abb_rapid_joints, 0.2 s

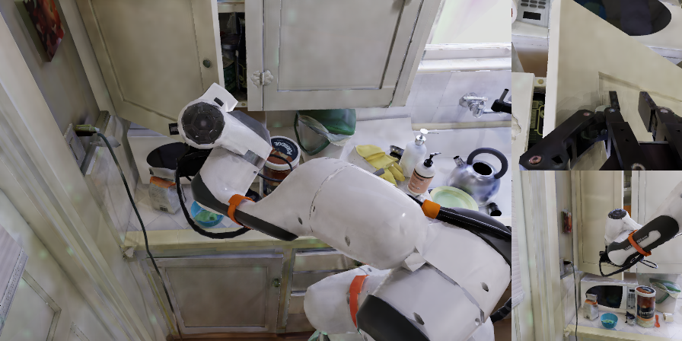R joints -29 -37 29 -143 -20 153 51, 535 -24 452, 64 -41 -65, 56 83 2, 26. Camera -80 400 1077, 48 -49 -73, -71 -70 0
MoveAbsJ [-28.5,-37.0,28.8,-143.1,-20.2,152.6,51.3], vmax, fine, tool0;
g_MoveTo 26.2;

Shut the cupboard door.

MoveAbsJ [-32.3,-32.6,26.9,-141.5,-22.7,156.2,48.5], vmax, fine, tool0;
g_MoveTo 26.1;
